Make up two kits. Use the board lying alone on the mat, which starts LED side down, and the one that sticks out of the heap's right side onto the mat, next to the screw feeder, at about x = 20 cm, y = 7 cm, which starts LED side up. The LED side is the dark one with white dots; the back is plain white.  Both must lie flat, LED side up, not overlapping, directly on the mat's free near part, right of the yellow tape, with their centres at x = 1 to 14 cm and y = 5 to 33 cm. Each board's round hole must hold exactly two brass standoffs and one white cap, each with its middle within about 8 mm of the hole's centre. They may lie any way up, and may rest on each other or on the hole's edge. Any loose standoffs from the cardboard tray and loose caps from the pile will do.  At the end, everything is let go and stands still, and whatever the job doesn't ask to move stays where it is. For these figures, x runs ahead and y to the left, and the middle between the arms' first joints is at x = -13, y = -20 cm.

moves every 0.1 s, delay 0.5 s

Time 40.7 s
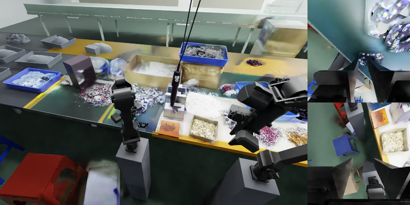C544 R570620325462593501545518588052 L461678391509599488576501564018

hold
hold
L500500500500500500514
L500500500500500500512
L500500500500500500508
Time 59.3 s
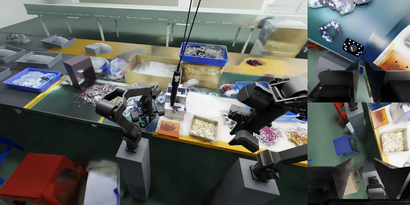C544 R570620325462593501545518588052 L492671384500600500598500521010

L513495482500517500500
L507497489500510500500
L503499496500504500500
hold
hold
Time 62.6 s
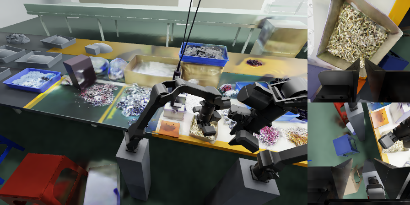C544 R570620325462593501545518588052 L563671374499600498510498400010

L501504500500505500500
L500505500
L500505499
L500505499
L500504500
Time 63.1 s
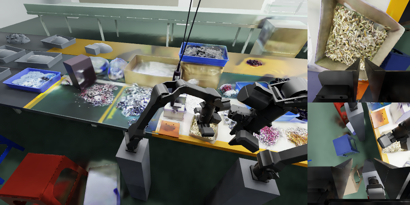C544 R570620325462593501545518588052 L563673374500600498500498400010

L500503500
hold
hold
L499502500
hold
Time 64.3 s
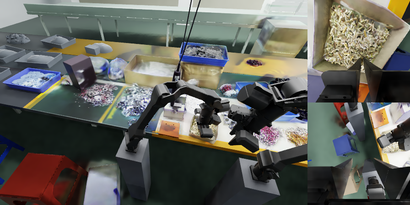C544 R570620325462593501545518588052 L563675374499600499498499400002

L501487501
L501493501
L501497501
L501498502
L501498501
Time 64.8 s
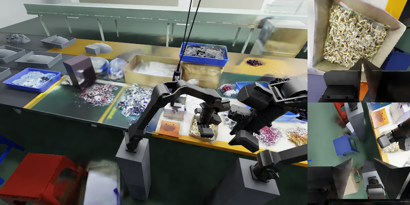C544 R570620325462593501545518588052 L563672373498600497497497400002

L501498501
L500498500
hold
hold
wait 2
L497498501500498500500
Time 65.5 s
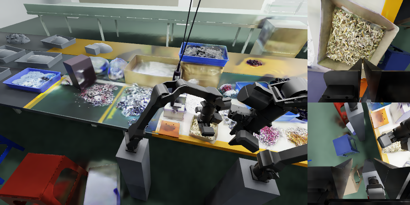C544 R570620325462593501545518588052 L563671373499600498497498400002

L487493502500493500500
L471488504500485500500
L457485504500478499500
L446485503500473499500
L439487500500470499500
L434493497500468500500
L433499493500467500500
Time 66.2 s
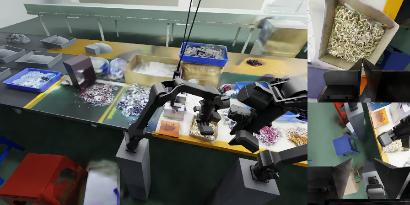C544 R570620325462593501545518588052 L558668374499600498506498400002

L436504491500468499500
L443510490499471499500
L453513491500475499500
L465512492500481499500
L479508494500489500500
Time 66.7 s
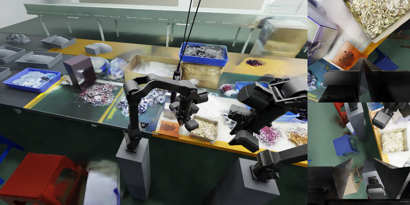C544 R570620325462593501545518588052 L528662373501600499555499417002

L492504497499495500500
hold
hold
hold
hold
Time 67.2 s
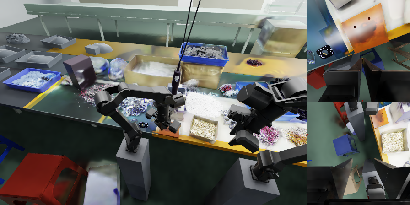C544 R570620325462593501545518588052 L507666369502600501583499444002

L499501502500498500500
L496502508500492500500
L491504515500483500500
L486506521500476501500
L481508524500470501500
L477509526500466500500
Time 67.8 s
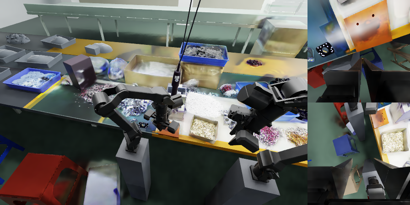C544 R570620325462593501545518588052 L507667369502600500583498445002

L473509525499464500500
L470509524499463500500
L469509519499465501500
L471508515499468500500
L475507511500472500500
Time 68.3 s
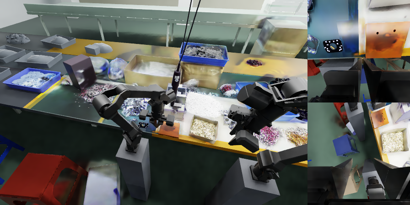C544 R570620325462593501545518588052 L499670379501600501599499485002

L480506507500478500500
L488504503500487500500
L495501501500495500500
hold
hold
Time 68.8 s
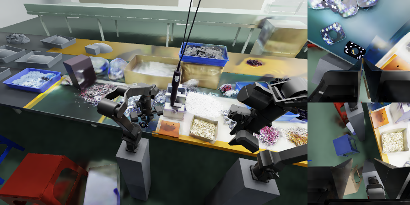C544 R570620325462593501545518588052 L485674388500600501591500541002

hold
hold
L500502501
L500504500
L501505500
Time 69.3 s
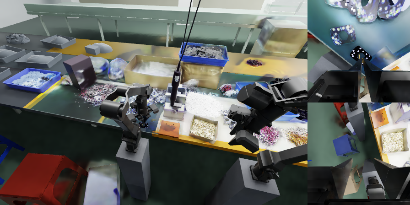C544 R570620325462593501545518588052 L482675389500600501585500552002

L500505500
L500505500
L500505499
L500505500
L500503500
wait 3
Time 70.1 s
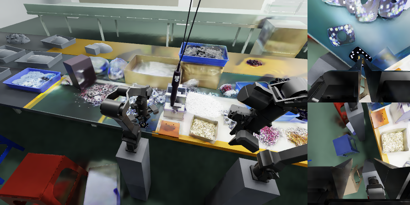C544 R570620325462593501545518588052 L482677389500600501586499552002

L500500499499500500514
L500500500500500500511
L500500500500500500507
L500500500500500500495
L500500499500500500505
hold
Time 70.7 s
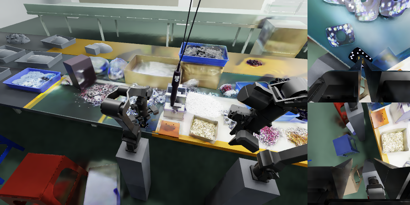C544 R570620325462593501545518588052 L482678389500600501586500552005

hold
hold
hold
hold
L500494500
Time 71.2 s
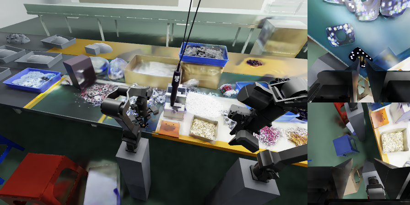C544 R570620325462593501545518588052 L482678389500600501586500552010

L500488501
L500485501
L500489500
L500495500
hold
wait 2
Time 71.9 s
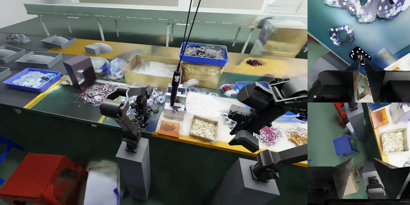C544 R570620325462593501545518588052 L482674389500600500586500552010

L503498501
L510495502502503499500
L521491502504506498500
L530487500506508497500
L538482497507509495500
L544479491507510493500
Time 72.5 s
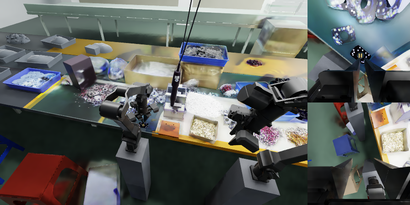C544 R570620325462593501545518588052 L482673389500600501586500551010

L547477484506511492500
L545477477505512491500
L542476473504512490500
L536478471502511490500
L529481471501509492500
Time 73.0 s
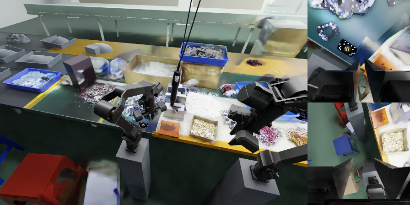C544 R570620325462593501545518588052 L498666388507599510592490538010

L520485476500507494500
L511490485500504496500
L504496495
hold
hold
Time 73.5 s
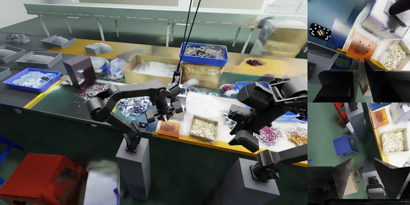C544 R570620325462593501545518588052 L517655375525596513594473519010

hold
hold
L502499501
L507496503499498500500
L515491506499496500500
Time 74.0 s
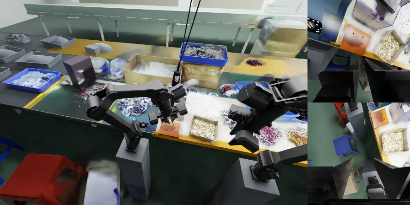C544 R570620325462593501545518588052 L520653371528595512594470516010

L523488509498495499500
L530487512498494499500
L538486515497492499500
L545487517497490499500
L550490519497489499500
L553495521497489499500
L556500522496488499500
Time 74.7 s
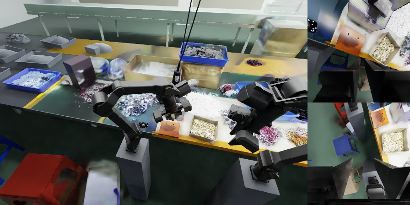C544 R570620325462593501545518588052 L528649375528595512593470522010

L558507522496488499500
L559512523497488499500
L557518522497488499500
L554523520496488499500
L549528518496488499500
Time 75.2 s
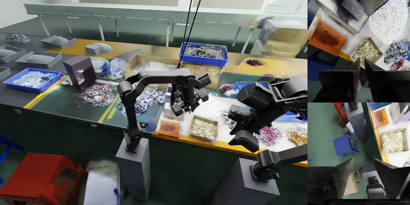C544 R570620325462593501545518588052 L553646385527596512587471541010

L545531516497489499500
L538532515497490499500
L533532512497491500500
L527530510498492500500
L521523508499493499500
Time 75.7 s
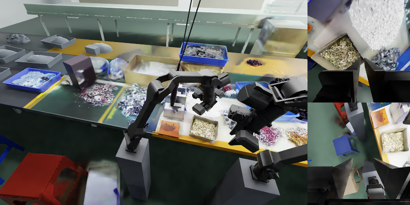C544 R570620325462593501545518588052 L581656396525596512576473560010

L514518505499495499500
L508511503
L503504501
hold
hold
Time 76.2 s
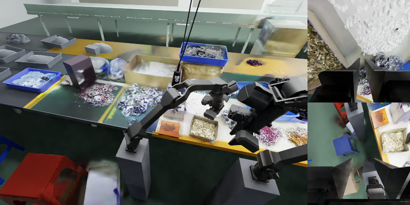C544 R570620325462593501545518588052 L596672402524596511565475572010

hold
hold
L501502500500500500508
L501504501500500500508
L500505501
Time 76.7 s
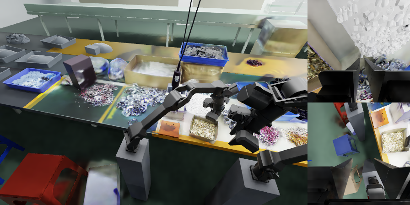C544 R570620325462593501545518588052 L597675402524596512564475573010

L499505501
L499505500
L500505500
L501505500
L501504500
L501505500
L501505500
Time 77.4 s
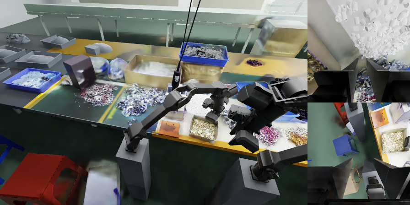C544 R570620325462593501545518588052 L598677403524596512564476573017

L501503500
hold
hold
hold
hold
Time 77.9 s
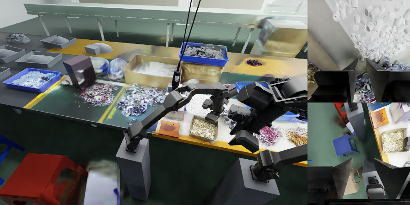C544 R570620325462593501545518588052 L598678403524596512564475573017

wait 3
L500502500
L499503500
L500503499
hold
L500502500
L500502500
hold
L499502500
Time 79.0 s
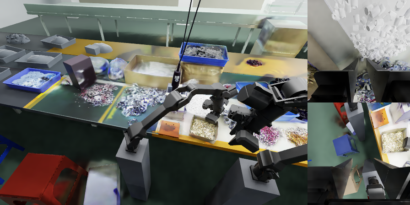C544 R570620325462593501545518588052 L598678403524596512563475573017

L499502500
L500502500
L500503499
L500502500
L499502500
hold
L500502500
L500502499
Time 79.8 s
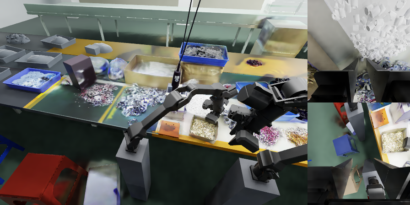C544 R570620325462593501545518588052 L598678403524596512563475573017

hold
L500501500499500500495
L500501500499500500495
L500501500500500501492
L502498501501500499495
L497495499500500500495
L500500500500500500500
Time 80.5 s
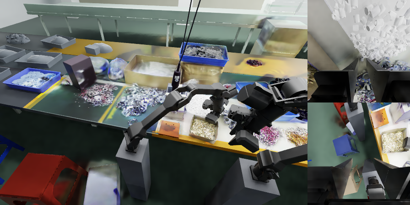C544 R570620325462593501545518588052 L598678403524596512564475573016

L500500500500500500500
L501497501
L500498500500500500505
L500499500
L499493500
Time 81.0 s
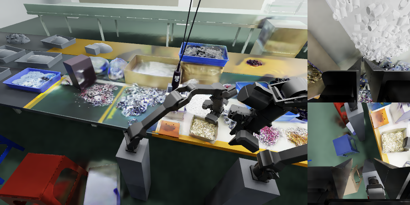C544 R570620325462593501545518588052 L598679402524597510564477573005

L496488500
L496484499501500499500
L498487500
L499493500
L500497500
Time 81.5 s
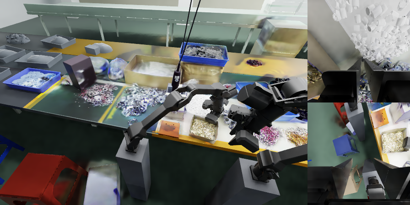C544 R570620325462593501545518588052 L598679402523597510564477573005

L500498500
L501498500
L500498500
L501497501
hold
